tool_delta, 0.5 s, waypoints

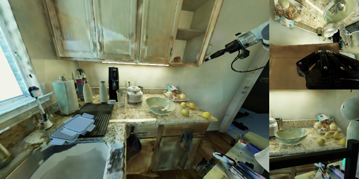R 590 -59 666, -53 59 61, -75 0 -66, 0. Camera 473, 2 33 95, 100 -5 0

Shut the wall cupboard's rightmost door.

R454509562519500513500
